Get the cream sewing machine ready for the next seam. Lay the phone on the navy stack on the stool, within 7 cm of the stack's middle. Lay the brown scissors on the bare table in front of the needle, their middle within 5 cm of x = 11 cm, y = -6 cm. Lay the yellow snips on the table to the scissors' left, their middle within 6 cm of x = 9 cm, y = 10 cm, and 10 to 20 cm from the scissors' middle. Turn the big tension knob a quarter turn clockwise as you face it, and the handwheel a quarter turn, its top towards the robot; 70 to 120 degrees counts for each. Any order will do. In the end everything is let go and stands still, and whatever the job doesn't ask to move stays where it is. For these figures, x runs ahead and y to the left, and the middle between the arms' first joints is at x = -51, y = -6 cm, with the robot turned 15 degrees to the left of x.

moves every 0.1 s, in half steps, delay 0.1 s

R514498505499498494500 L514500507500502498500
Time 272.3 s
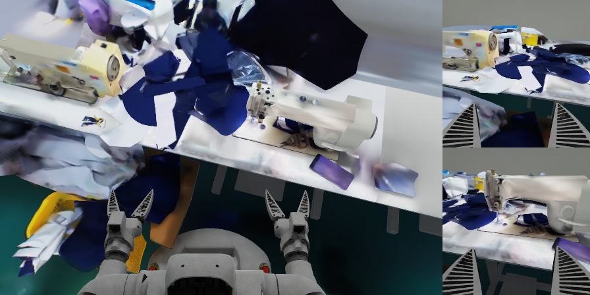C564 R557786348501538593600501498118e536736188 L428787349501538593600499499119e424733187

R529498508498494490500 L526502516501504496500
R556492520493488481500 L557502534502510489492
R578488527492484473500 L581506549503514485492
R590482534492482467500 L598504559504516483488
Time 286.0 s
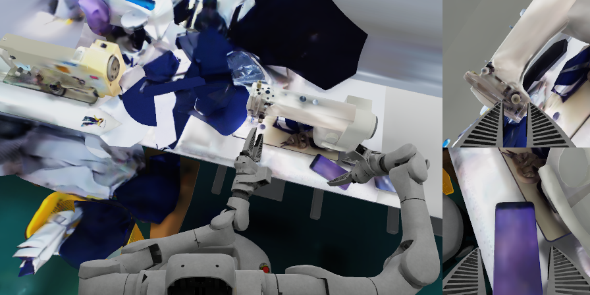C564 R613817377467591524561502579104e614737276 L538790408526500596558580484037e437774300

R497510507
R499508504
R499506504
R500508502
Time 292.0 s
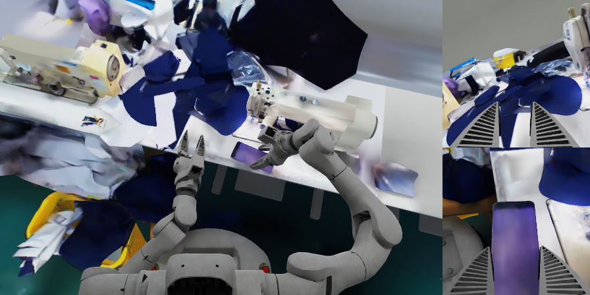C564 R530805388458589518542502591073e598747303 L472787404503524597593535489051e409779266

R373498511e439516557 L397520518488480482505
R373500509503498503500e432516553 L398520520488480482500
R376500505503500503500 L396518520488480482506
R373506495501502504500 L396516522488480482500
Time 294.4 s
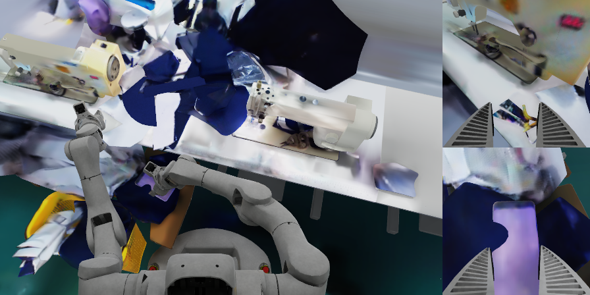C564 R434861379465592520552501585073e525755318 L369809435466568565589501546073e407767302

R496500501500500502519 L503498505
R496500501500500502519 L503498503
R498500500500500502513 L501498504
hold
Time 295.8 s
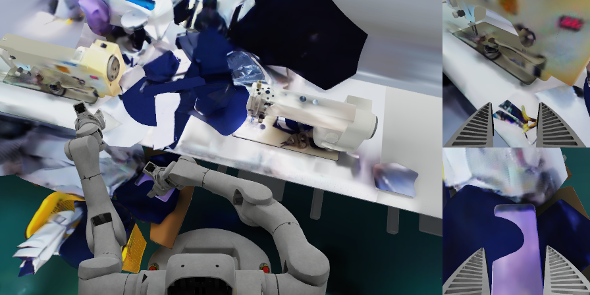C564 R433858379464591520552502585090e528756319 L370809436466568565589501545073e407767303

R524412505503500503500
R539396509506500507500
R547394507506500509500
R557398507508502508500 L500500500500498500500e489498496
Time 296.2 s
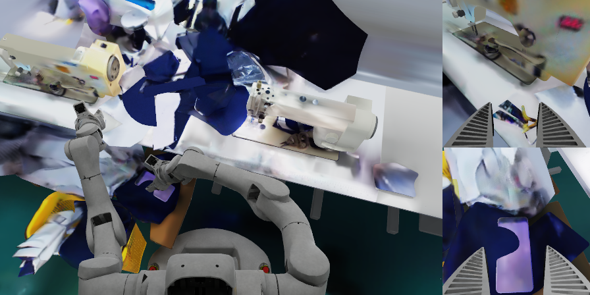C564 R437837381458588524552502585090e540756322 L370809436466568565589501545073e407767303

R563402506508502508500 Le491496496
R578416506509506510505 L491502496500492500500
R591424510511510510505 L497504497500488498500
R607446508511516510505e621500474 L507504503501486496500
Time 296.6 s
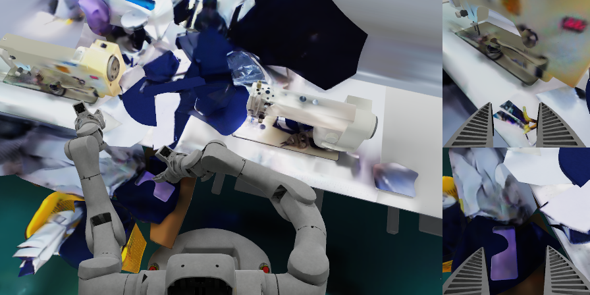C564 R450817383452582532556501583093e558757320 L369809435464568564587500549073e408767303

R615460508511520510500e629494464 L507502503501484496500e522500515
R624470520512524509500 L507502503501480494500
R626478520512526509500 L507502504501476494500
R626490513510526508500 L512504506501474494500
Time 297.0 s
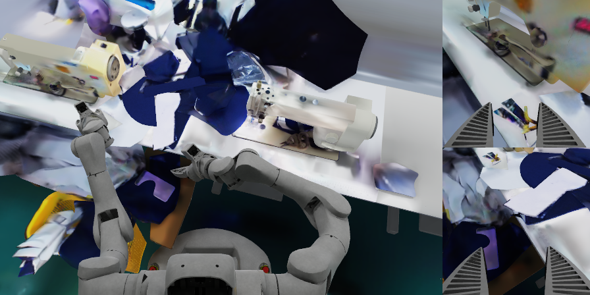C564 R471809386451574546568499573095e580757310 L369810435457569558579498561073e414767307

R626492513510526508500 L512504506500472492500
R626492513511526510500 L512504506500470492500
R626492510511526510500e585478398 L512502506503470493500
R626494510510528508505e575470398 L514502505502472491500
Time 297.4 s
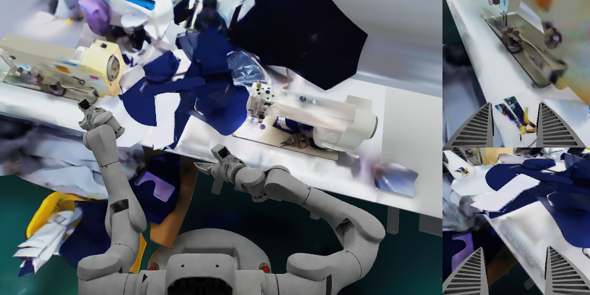C564 R496803391456565562580498559095e599753293 L369811436449571549566495575073e424764314

R621504500508528508505 L511504504500472492500e552472539
R622504504510530506505 L509502504500470492500e551466543
R626504510510532506500 L526500512502472491500
R626506512509536504500 L516498508503474493500
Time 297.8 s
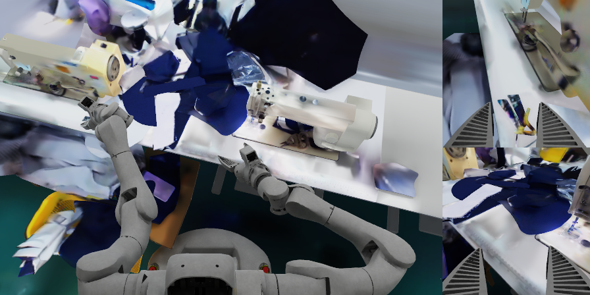C564 R519801394466558575591500541100e610746277 L370813436443573538549492587073e431759320

R626510513509540502500e514488439 L509500504501474494500
R620514513509544502500e495522446 L506502501501476494500
R615538500503546503500 L507498503501478494500e512460532
R608534505505546503500 L504500499501482494500e510466526
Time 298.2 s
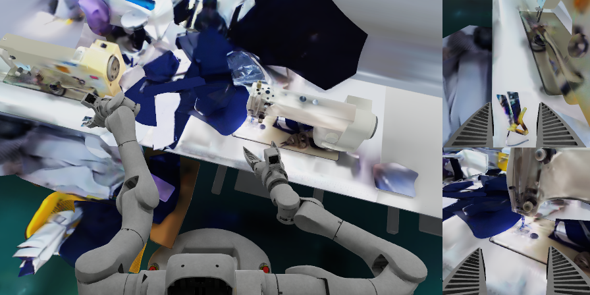C564 R544803397490552585599499512100e611746267 L369814435440574529534491594073e433752326

R607520518506548501500e454576470 L516496507503488493500
R596522514504546501505e443588474 L508498500501490496500
R586530509505542503505 L501502494498492499500
R574526509504536501500 L503500495
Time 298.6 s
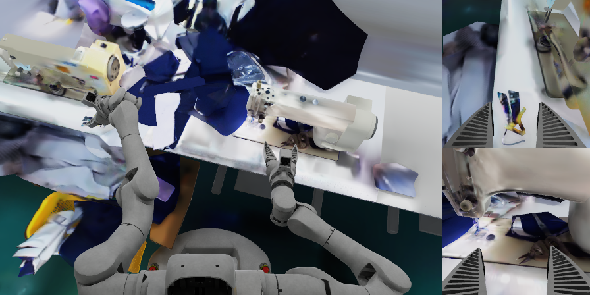C564 R564805401518547587598499481103e601760261 L371813437440575527529489595073e434748329

R564518512502532501500e366614455 L503500493
R546536495497526505500e377588465 L500502492
R529538493497520505500 L500504492
R520520499499514502500 L501504496e513496501
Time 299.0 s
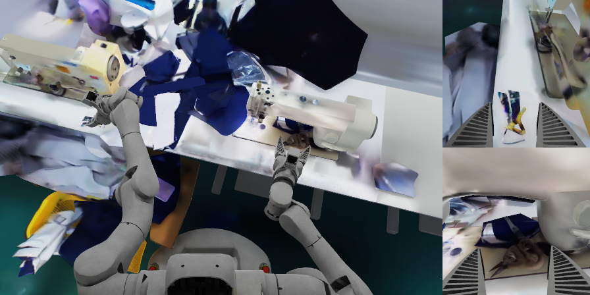C564 R576807403533544583593501462104e583774256 L371813436440576526528490595073e435747330

R517508502500508500500e448524496 Le517496502
R509504502e464516494 L508496506
R497514495
R497508497 L499504496
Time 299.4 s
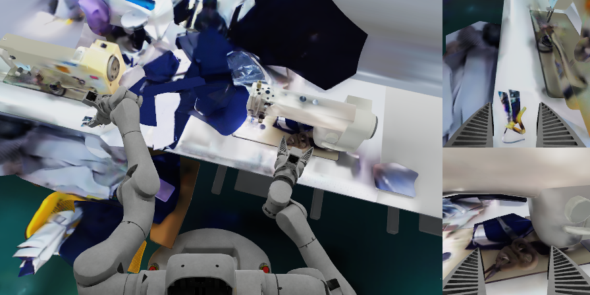C564 R578807404536544582591501459104e577778256 L371813436440576526528490596073e436746330

R500506498 L499502496
R500506498
R500504500
R500504500
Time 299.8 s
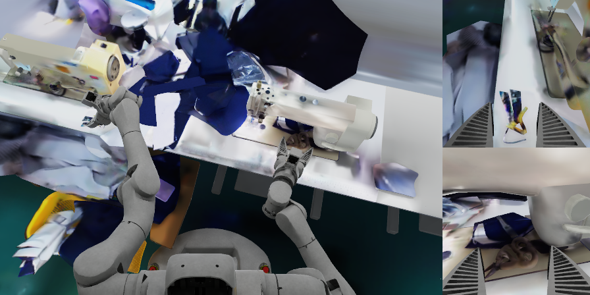C564 R578808404536544582591501459104e576778255 L371813436440576525527490596073e436746330

hold
hold
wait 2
R510520518491508504500 L495514503
R520540534481514508500 L487526505
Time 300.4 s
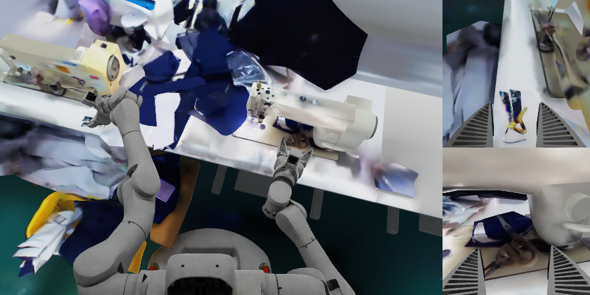C564 R578811404537547580591500458104e574779258 L371814436440576525528490596073e435746331

R522536540486512509500 L481530505
R510536535490508509500 L481526505
R508530525495504505500e449510528 L485520506
R509522521e445510513 L486516503
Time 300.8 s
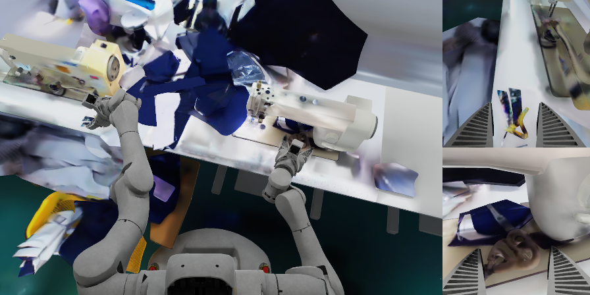C564 R583817411540554574588500452104e565782267 L369820437440576525528490596073e431745331

R496520507 L490508502e495494503
R496510499 L494502501
R500502500500500500495 L503496505502500500495
R500500500500500500495 L503498503502500500495
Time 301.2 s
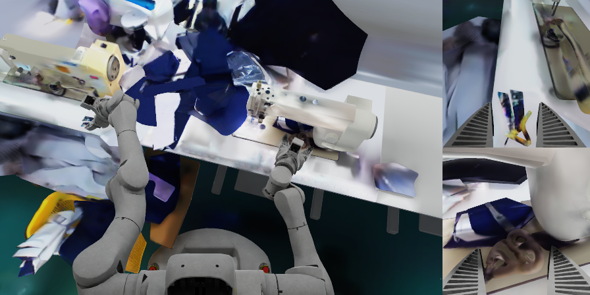C564 R583819412540555573588501452103e560783268 L367821438440576525527490596072e429743332

R500500500500500500494 L500500500500500500494
R500502500500500500494 L501502498500500500494
R500502500500500500495 L500502498500500500494
R500502498500500500494 L500502498500500500494
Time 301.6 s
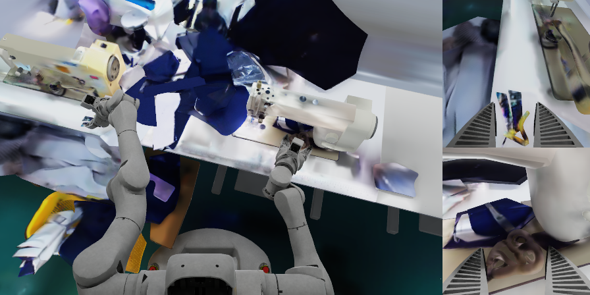C564 R583819412540555574588501452094e560783268 L367821438440576525527489596061e429743332

R500502498500500500494 L500502500500500500494
R500502498500500500494 L500500500500500500494
R500502498500500500494 L500498500500500500494
R500502498498500500495 L498498500500500500494
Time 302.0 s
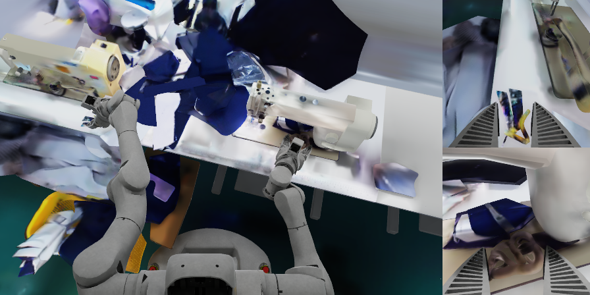C564 R583819412540555574588501452089e560783268 L367821438440576525527490596051e430744332

R500502498498500500495 L500500500500500500494
R500502498500500500507 L502500500500500500494
L502500500500500500495
L500502500500500498494
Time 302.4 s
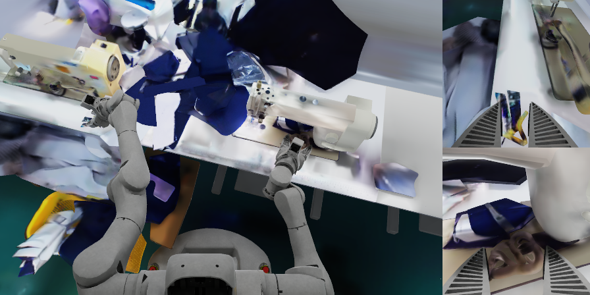C564 R583819412540555574588501452089e560783268 L367821438440576525527489596042e430744332

L500502500500500498494
L500502500500500500494
L502502500500500500494
L502502500500500500495
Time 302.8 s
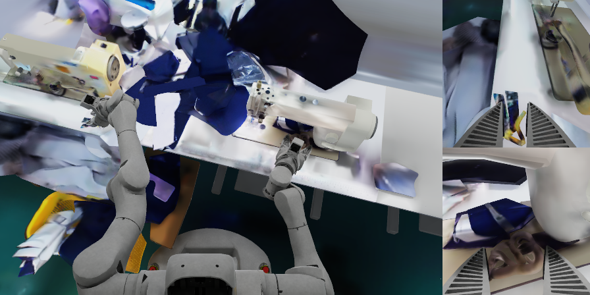C564 R583819412540555574588501452089e560783268 L367820438440576525527490596034e429743332

hold
hold
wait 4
R497486495 L502488500
R493472489 L502476500
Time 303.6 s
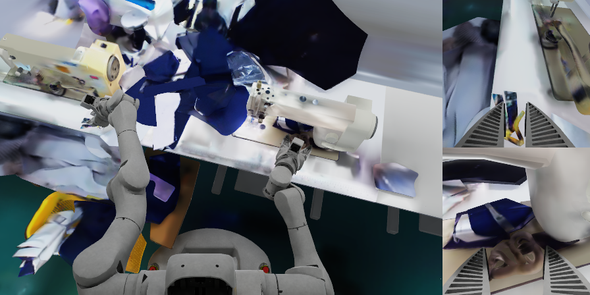C564 R583819412540555573588500452089e559783268 L367820438440576525527490596032e431744332

R491460488e463504498 L510466500
R491458488e449506500 L520462499
R486478491 L523468501
R491492498 L518476500
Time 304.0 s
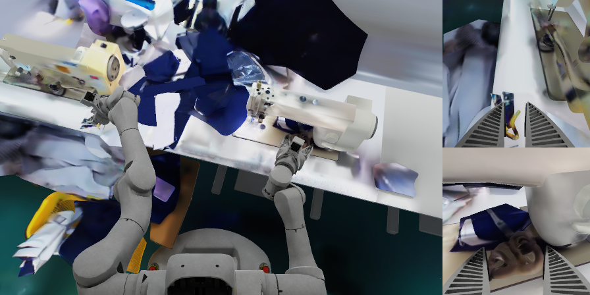C564 R581813409540555573588501452089e554783268 L370814438440576526527489596032e435744332

Re478502503 L506486501
R502496500e480500503 L500492500
L496496499
R502496500 L496496499
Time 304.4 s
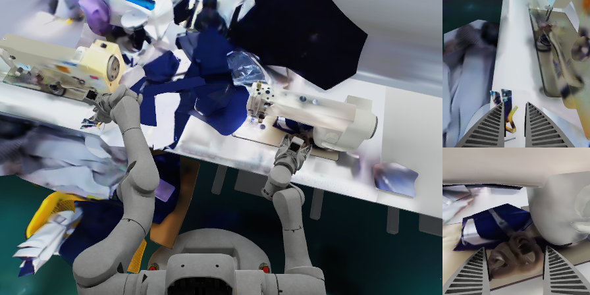C564 R581813409540555573588500452089e551783268 L372813438441576526527489596032e437744332

R502496501 L496494499
L496494499
L498496500
hold
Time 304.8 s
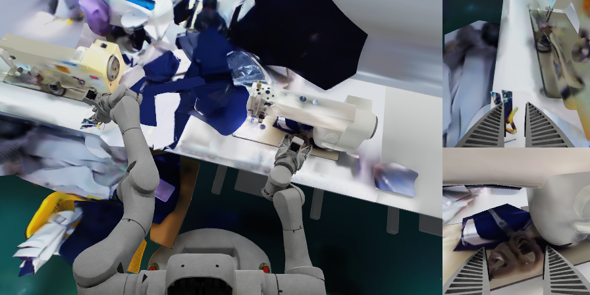C564 R581812409540555573588501452089e551783267 L371813438440576525527490596032e437744332

hold
hold
hold
hold
R487498489 L500498500500500500540
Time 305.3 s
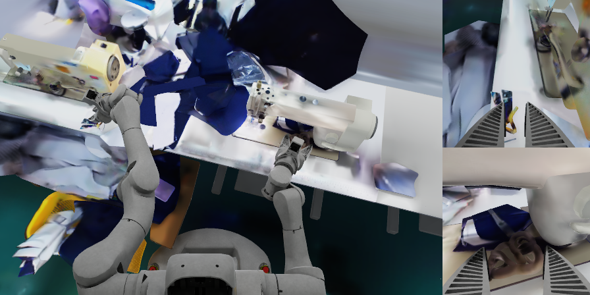C564 R581812409540555573588501452089e550784266 L372813438440576525527490596032e437744332

R477496479502500500500 L500500500500500500540
R443498460503500497500e447500449 L500500500500500500525
R422496448507500496500e430498430 L498500500500500500506
R388506469 L500502498504498499500
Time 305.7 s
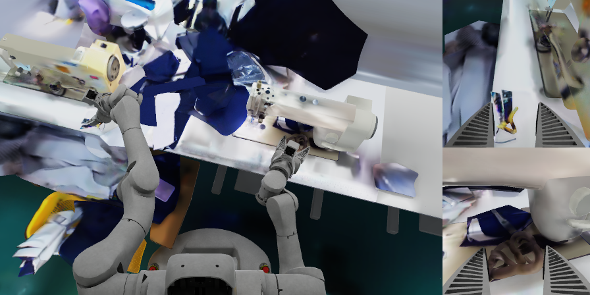C564 R572810403541551575588499452089e544783262 L372813438440576525527490596071e437744331

R385508492 L499504494506498499500
R386502512e412484508 L500510492507496496500
R389498524e401476515 L502514489507496496500
R381506526 L502516489511496495500e535520482
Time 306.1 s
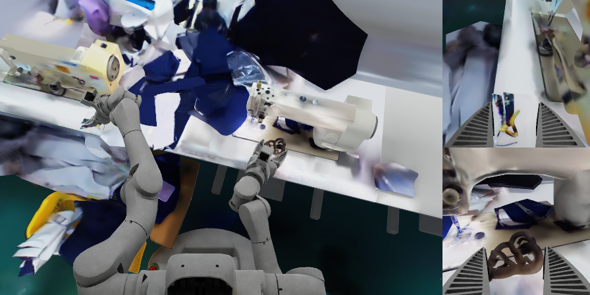C564 R550811403542551575588499452089e530781259 L370812436440575527524485596071e440747330

R385506525 L501518487511496495500e536522479
R428516519499502504500e438474515 L504516489509496496500
R462528511497502505500e448476508 L502518489509496496500
R480538503495502505500 L499520494507496496500
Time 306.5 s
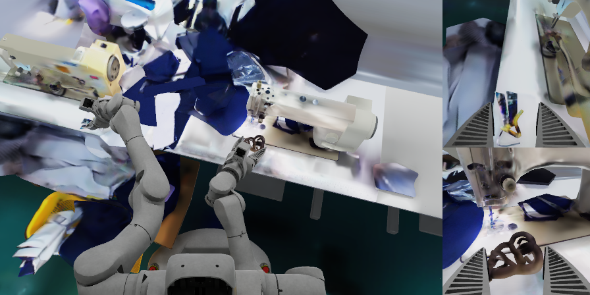C564 R535815407541552575588500452089e518777262 L369814434441574531521477595071e445750327

R489538498495500503500 L498520499
R500520500 L499516502
R499506502 L497516503
R497502503500500502517e487494499 L495516503
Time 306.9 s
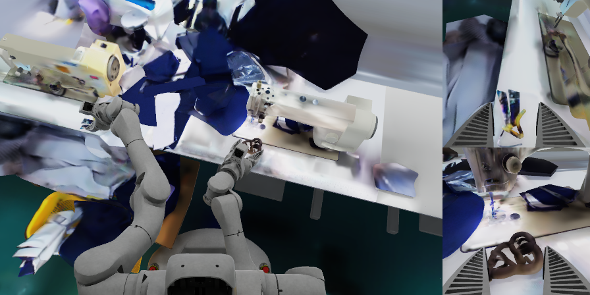C564 R534819407540555573588500452089e515776262 L369817434441574531520476595071e445751326

R496502501500500502517e487492499 L495516503
R495504497499500502511 L495514503
R500504498 L497514505e481506498
R498474490503500497500 L497512505e481506498
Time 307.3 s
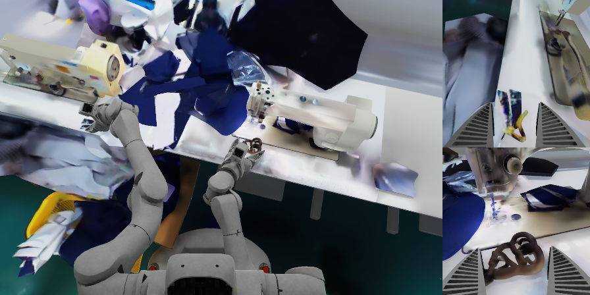C564 R533819407540555573588501452103e514775261 L368819436441574532520475595071e442752326

R498442484509500496500 L493516497
R504428456513492495500 L495514497
R517428432513486493500 L498510500
R522442421510484491500e542502390 L499508502
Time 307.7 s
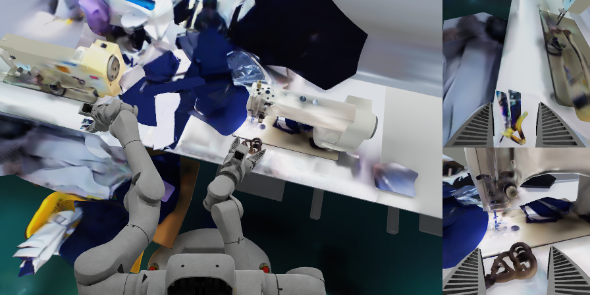C564 R534805400538547580590502456103e518776252 L367821435441574531520476595071e440752326

R521452423508484492500e542492391 L500508502
R513474440505488497500 L500506502
R509484459503492497500 L501506504
R504492481 L500506502
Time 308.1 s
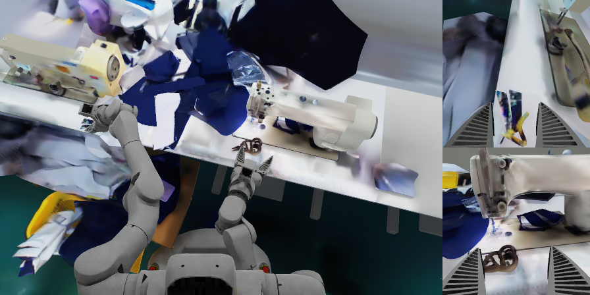C564 R537798389532542585593501464103e525776237 L366821435441574531520476595071e440752326

R501494496
R500496502
R500496502 L502502501
R500494502e489494496 L502502501
R500494502e489494496
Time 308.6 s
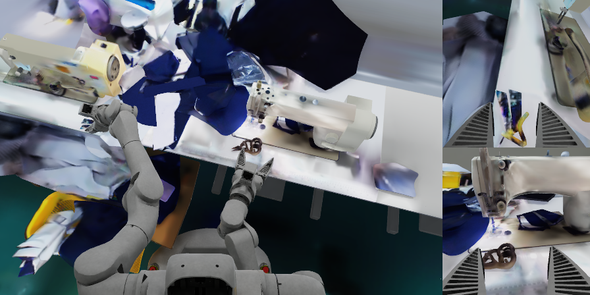C564 R537798388532541585594500465103e526776235 L366822435441574531520476595071e439752326

hold
hold
hold
L502504501500500500495
L500506502500500500495
